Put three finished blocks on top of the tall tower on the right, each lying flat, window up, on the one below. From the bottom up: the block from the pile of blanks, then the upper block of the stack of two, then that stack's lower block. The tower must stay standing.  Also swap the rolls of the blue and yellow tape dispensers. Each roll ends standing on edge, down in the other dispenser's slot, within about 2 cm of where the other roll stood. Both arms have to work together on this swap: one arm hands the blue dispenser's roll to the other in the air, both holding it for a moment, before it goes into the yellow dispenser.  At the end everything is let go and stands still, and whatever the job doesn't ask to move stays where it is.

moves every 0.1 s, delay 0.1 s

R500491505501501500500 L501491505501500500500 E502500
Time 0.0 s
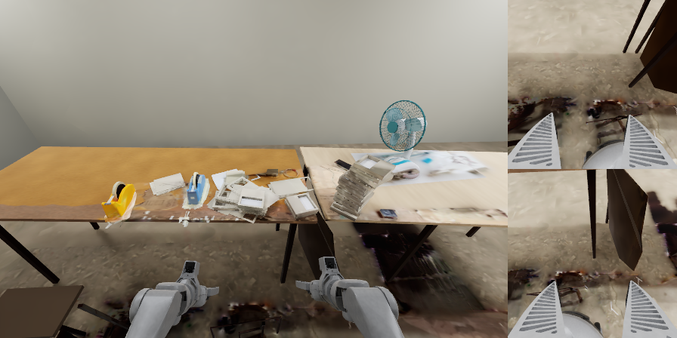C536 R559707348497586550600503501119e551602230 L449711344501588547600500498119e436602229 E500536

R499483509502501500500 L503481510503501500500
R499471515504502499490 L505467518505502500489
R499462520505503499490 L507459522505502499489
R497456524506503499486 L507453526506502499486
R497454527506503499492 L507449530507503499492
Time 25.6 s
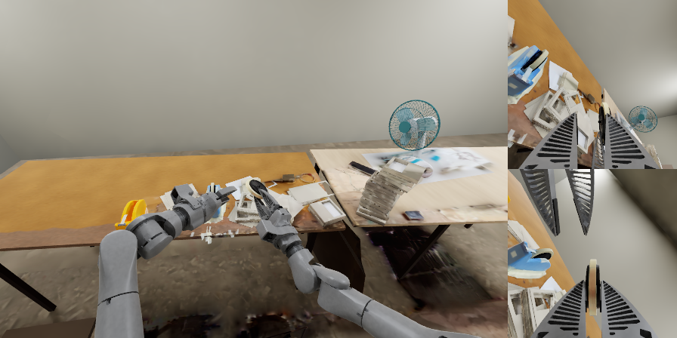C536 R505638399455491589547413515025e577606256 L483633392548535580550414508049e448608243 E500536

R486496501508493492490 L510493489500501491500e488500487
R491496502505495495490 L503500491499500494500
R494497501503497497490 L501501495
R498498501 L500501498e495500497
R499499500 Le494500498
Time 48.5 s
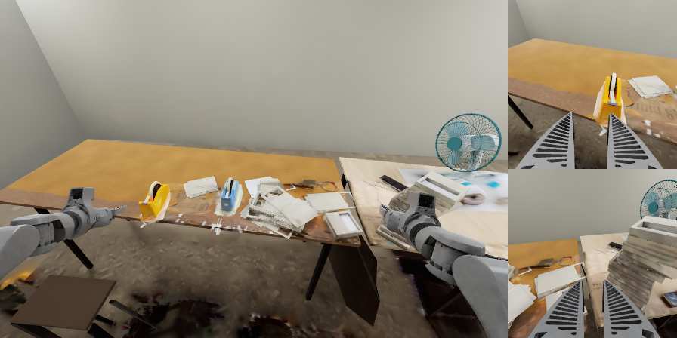C536 R618639380520551584597501476035e577605232 L366651389487562578599500517059e390577241 E500536

R498550529497482499500
R499548530497482499500
R501544528497483499500
R502538526498485499500
R504525521499489499500
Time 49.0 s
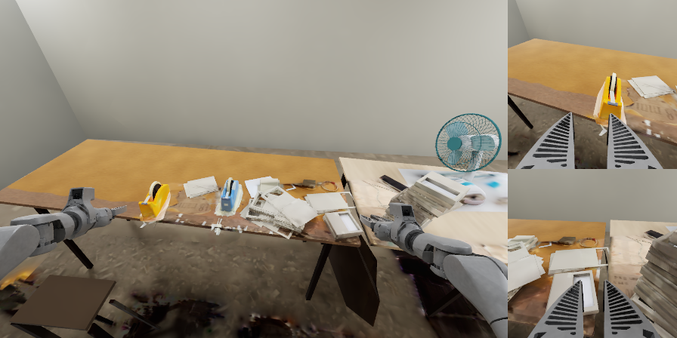C536 R614664393493556583600501507036e591601242 L366651389487562578599500517059e390577241 E500536

R505516516500493499500
R504506509500497499500
R503501504
hold
hold
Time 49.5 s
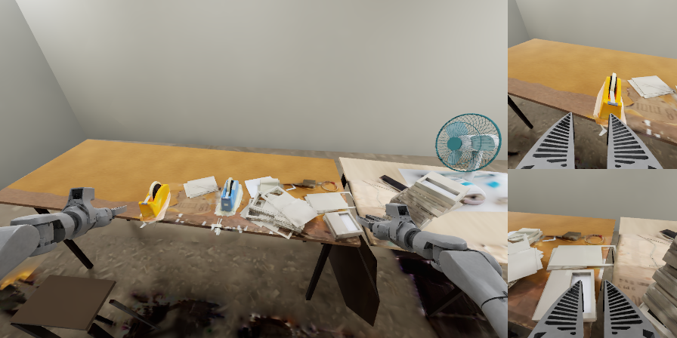C536 R615667397488556582599501513036e593600250 L366651389487562578599500517059e390577241 E500536

R500502499
R500502499
R500502499
hold
hold
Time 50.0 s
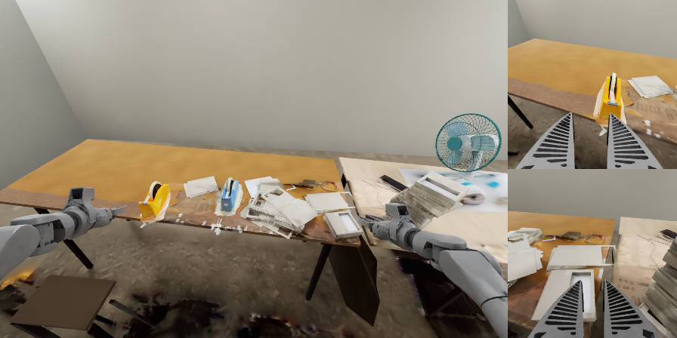C536 R615668397489556582599501513036e593599252 L366651389487562578599500517059e390577241 E500536

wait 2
R499505505
R498510511
R497514519
R497517523
R497516519
R498513514
